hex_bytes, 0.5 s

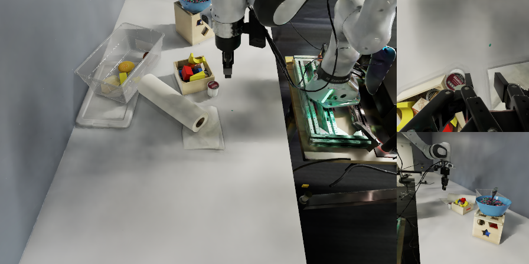R 99 604 655, 10 99 7, -8 8 -99, 34. Camera 771, 0 83 56, 100 0 0

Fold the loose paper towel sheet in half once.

755AF38917C678E7C499B
